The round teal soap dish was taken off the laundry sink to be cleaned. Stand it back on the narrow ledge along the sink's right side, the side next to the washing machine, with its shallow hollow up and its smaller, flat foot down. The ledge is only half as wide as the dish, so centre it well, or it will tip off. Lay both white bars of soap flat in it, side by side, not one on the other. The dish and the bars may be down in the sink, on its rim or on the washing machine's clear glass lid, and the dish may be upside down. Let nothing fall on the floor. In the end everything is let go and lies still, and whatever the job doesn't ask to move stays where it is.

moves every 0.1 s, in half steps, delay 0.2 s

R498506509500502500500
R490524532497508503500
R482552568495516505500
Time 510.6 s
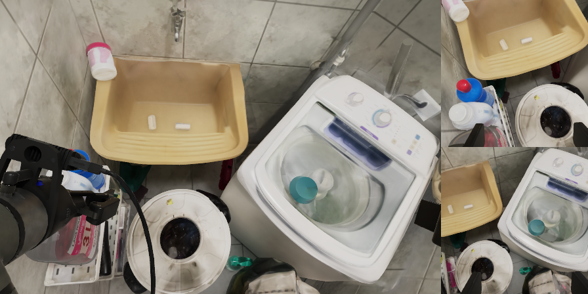C564 R561550259512588546597499477088 L459623284509587548597503476088

R477586604492526508500
R483622632491532511500
R497656651487540512500
R516692660485544515500
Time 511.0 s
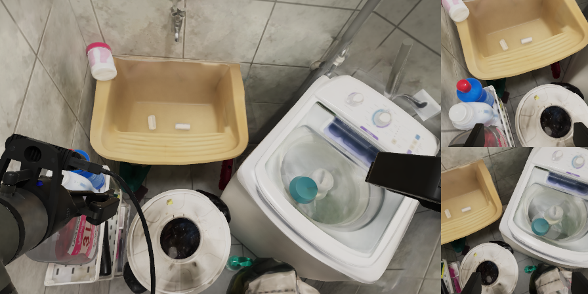C564 R558564275514590541593502464088 L459623284509587548597503476088

R540722657486550516500
R566752644486552518500
R590770620486554518500
R565678569491534511500
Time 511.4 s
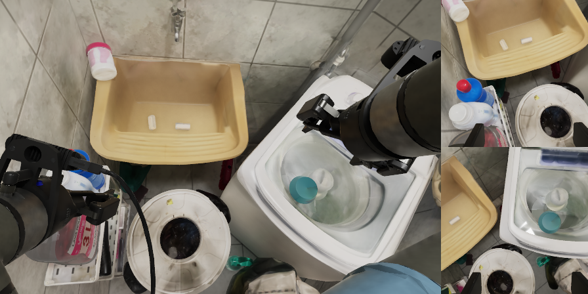C564 R564602303515595529578507438088 L459623284509587548597503476088

R574678548491534511500
R586698534491538513500
R623768523486552516500
R617744496488548516500
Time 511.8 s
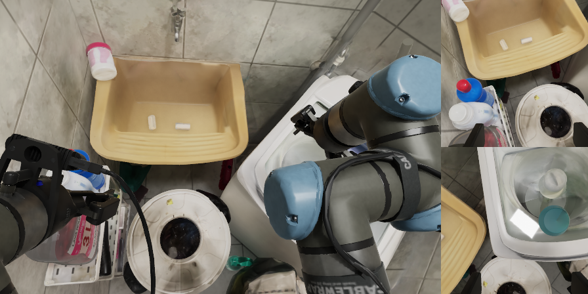C564 R578640315513597519559508420088 L459623284509587548597503476088

R603714475489542513500
R584676466493536510500
R563630466494526508500
R539580476497516505500
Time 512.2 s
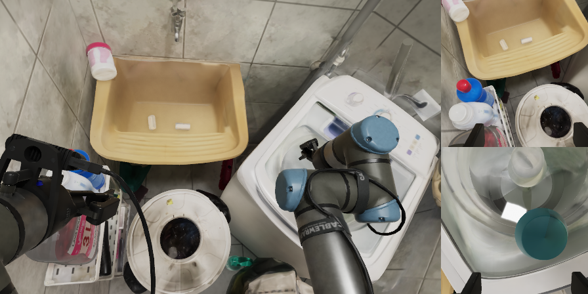C564 R598680312508599509534506406088 L459623284509587548597503476088

R518536489499506502500
R503510497
hold
hold
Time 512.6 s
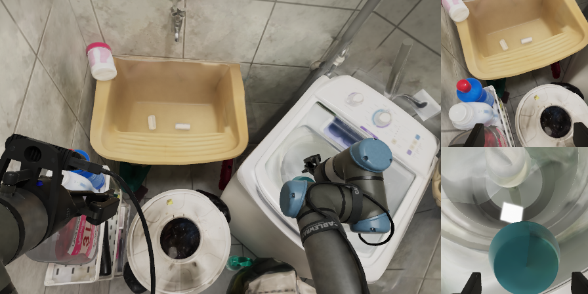C564 R602690309506599508528506404088 L459623284509587548597503476088

hold
L539502499499504490500
L625502494496516470500
L702500478491524453500
L689496471487524456500
L602496479491512476500
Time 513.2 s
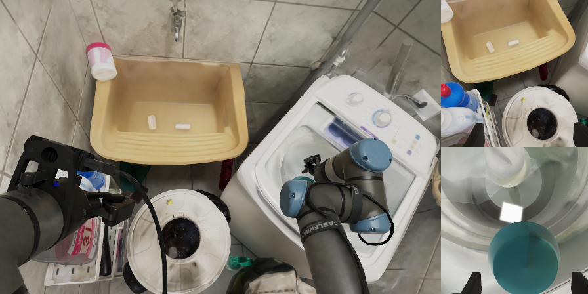C564 R602690309506600508527506404088 L477624283526586545594488468088

L527498494496504493500
hold
hold
hold
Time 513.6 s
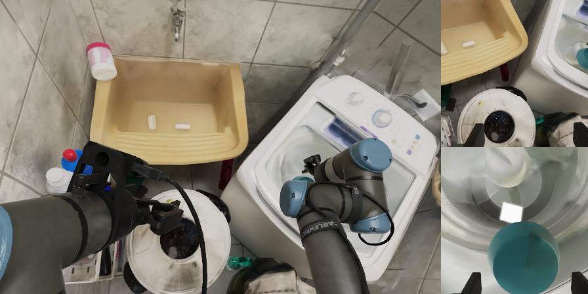C564 R602690309506600508527505404088 L490623280538584539590477464088

hold
L511508501495500495500
L538534502477496477500
L582564502450492454500
L620588497419484435500
L645594492393478424500
L657584489371468424500
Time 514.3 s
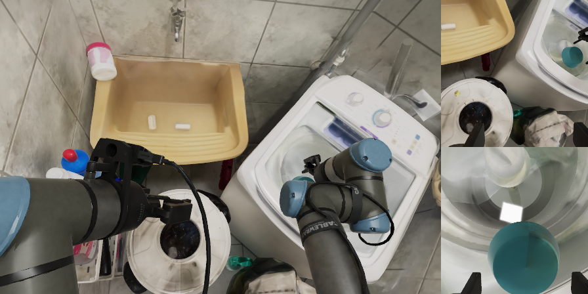C564 R602690309506600508527505404088 L502633280556581519583448478088

L658574493354462431500
L652566503344458447500
L638568517343458459500
L618570529352460475500
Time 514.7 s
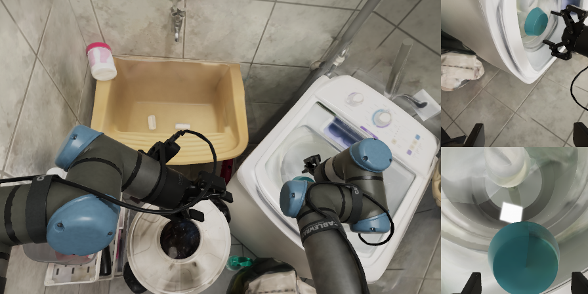C564 R602690309506600508527505404088 L530647279587544478549431554088

L597576533369468485500
L572570527396476494500
L543550519435486498500
L519522509471494502500
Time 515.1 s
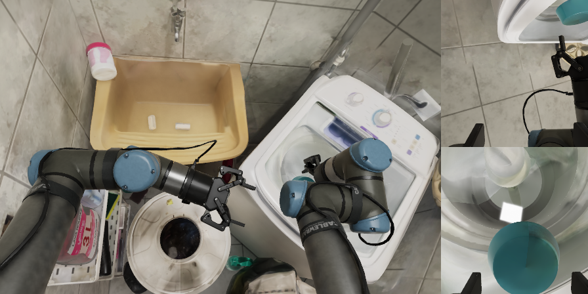C564 R602690309506600508527505404088 L549660284596511474526495596088

L504506501494498500500
hold
hold
hold
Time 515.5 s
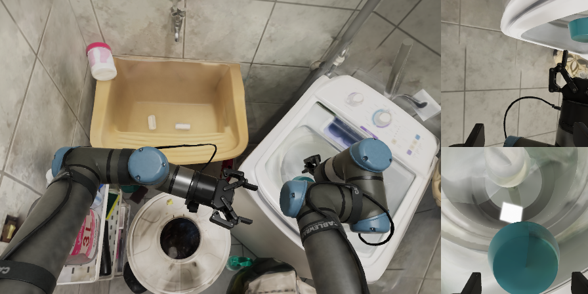C564 R602690309506600508527505404088 L551663285597508476523507597088

hold
L507500502494498502500
L520494511482494501500
L541490522465486502500
L561488533449478502500
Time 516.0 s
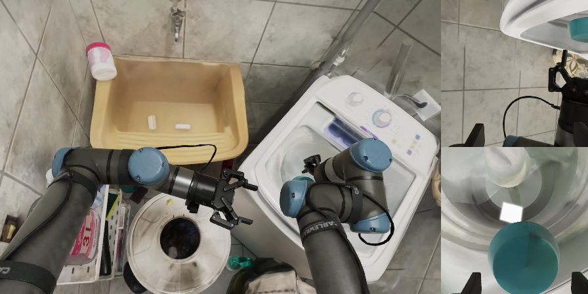C564 R602690309506600508527505404088 L552663286597507477522511597088

L574492541433472504500
L582500547420468504500
L585514551412464506500
L583530551407462508500
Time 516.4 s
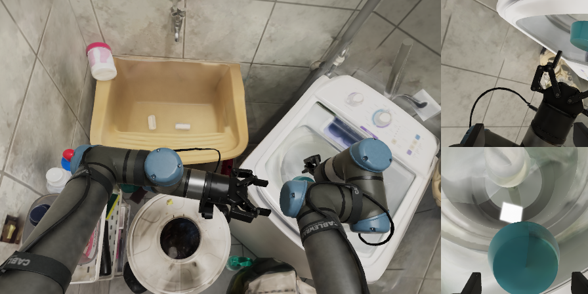C564 R602690309506600508527505404088 L563661292599503489509542590088

L576544549407462510500
L568556541410462511500
L557564532418462513500
L545566520429464512500
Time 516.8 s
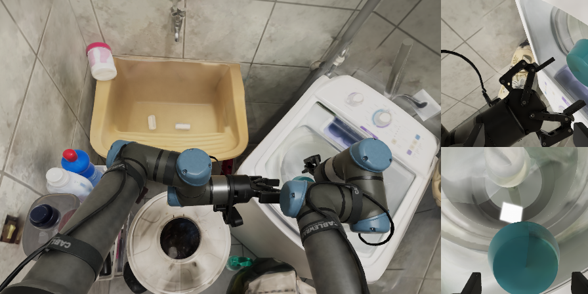C564 R602690309506600508527505404088 L579668302599510513485588545088

L533560514443468510500
L523548506457476508500
L512532505473484506500
L506514500488494501500
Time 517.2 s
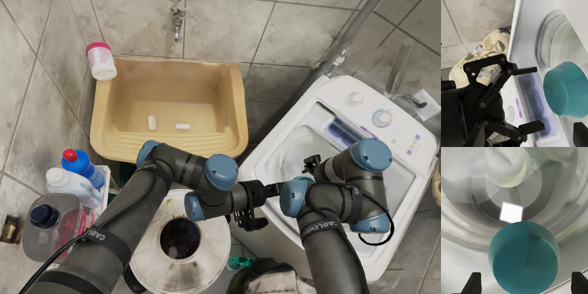C564 R602690309506600508527505404088 L585680305593524526474596504088

L502504501
hold
hold
hold
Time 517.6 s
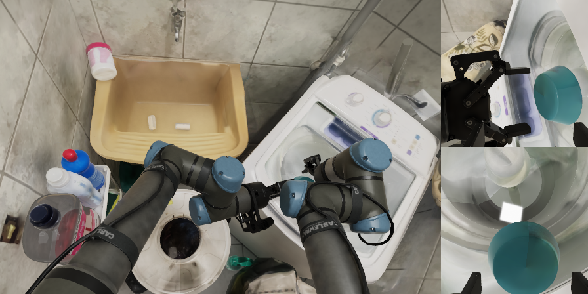C564 R602690309506600508527505404088 L586681305593526527473596498088

hold
R500508500
R502514499
R502520501
R502520499
R500520500
R502518499
